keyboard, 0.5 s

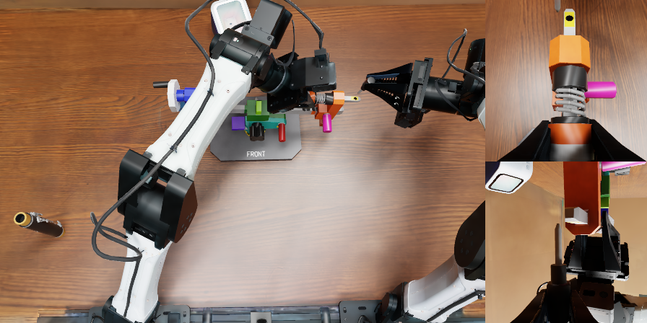R 236 662 368, -91 26 33, -33 4 -94, 14. L 128 719 366, 67 74 2, -1 4 -100, 25. Camera 896, 0 95 31, 100 0 0

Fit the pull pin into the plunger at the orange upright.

R> x14 L> f1 x25
